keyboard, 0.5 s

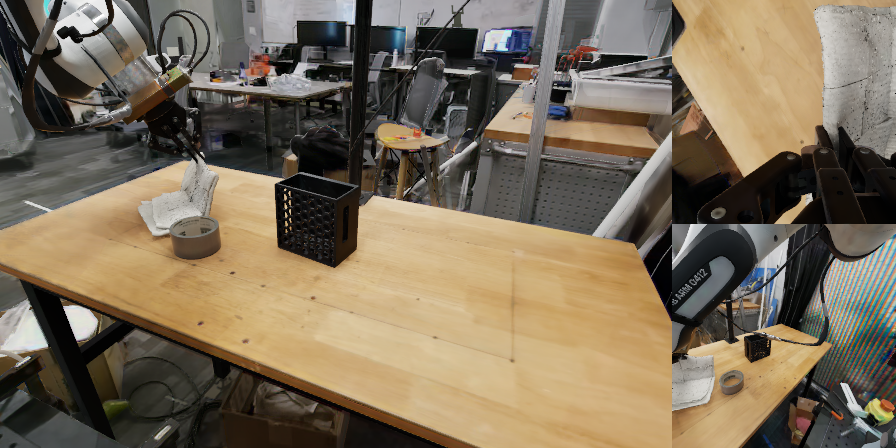R -297 265 837, 45 86 23, -77 50 -40, 9. Camera 393, 1 45 89, 100 -2 0

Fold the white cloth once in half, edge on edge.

> s2 x9
